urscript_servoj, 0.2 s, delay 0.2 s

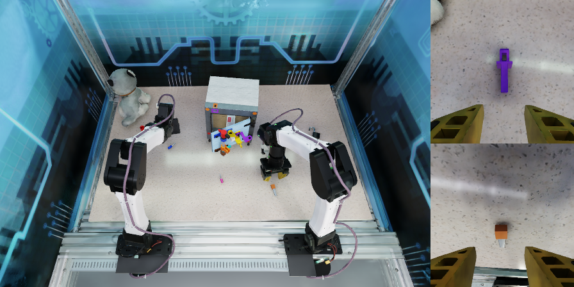R joints 23 109 74 -72 -4 13, 242 -186 53, -30 -5 -95, 17 -98 0, 40. L joints -10 112 70 -9 -11 -14, 492 251 66, 65 9 -76, 14 -99 0, 35. Camera -151 34 984, 51 1 -86, 0 -100 -1
servoj([0.4047, 1.8947, 1.2956, -1.2636, -0.0662, 0.2307]) # right
rq_move(144) # right
servoj([-0.1710, 1.9468, 1.2294, -0.1519, -0.1942, -0.2499]) # left
rq_move(158) # left

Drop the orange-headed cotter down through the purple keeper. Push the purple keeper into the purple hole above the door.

rq_move(143) # right
servoj([-0.1674, 1.9535, 1.2292, -0.1225, -0.1932, -0.2459]) # left
rq_move(160) # left
